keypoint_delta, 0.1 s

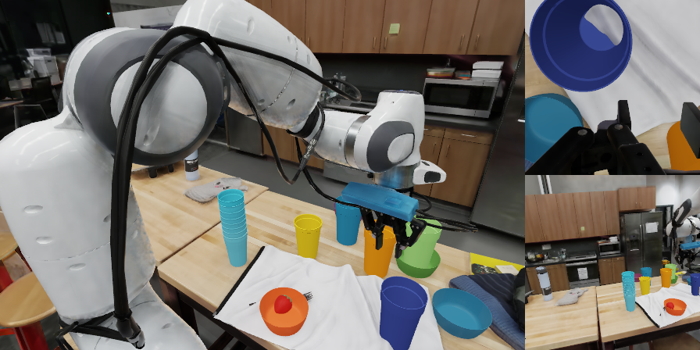R 258 455 536, 4 100 -7, -66 8 75, 42. Camera 660, -2 43 90, 100 5 0

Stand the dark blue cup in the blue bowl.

R492493481506498493504502503
